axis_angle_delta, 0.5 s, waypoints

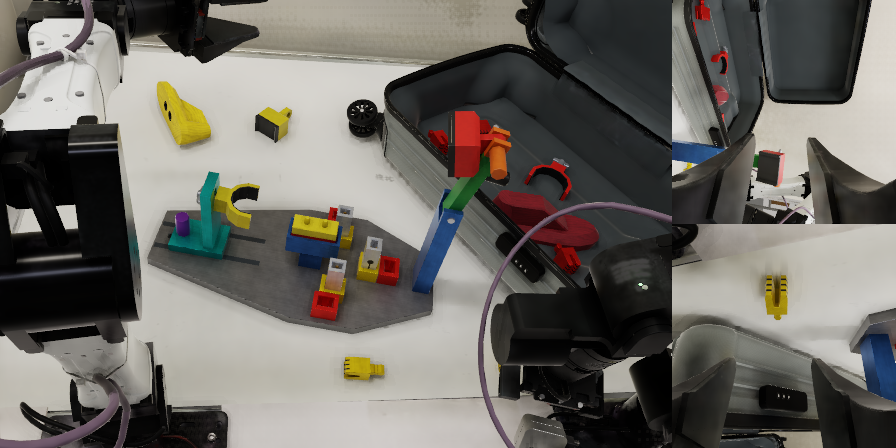R 81 -159 88, 24 -6 -97, 24 97 0, 58. L 367 192 336, 61 -78 -17, 8 -15 98, 38. Camera -252 190 710, 63 -15 -76, -8 -99 13

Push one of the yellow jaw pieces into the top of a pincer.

right position: 0.9 -0.3 -3.8; rotation: -0.40 0.84 -0.36 1.0; gripper: 5.8
left position: 0.0 0.0 0.0; rotation: -0.13 -0.29 -0.95 0.1; gripper: 3.8
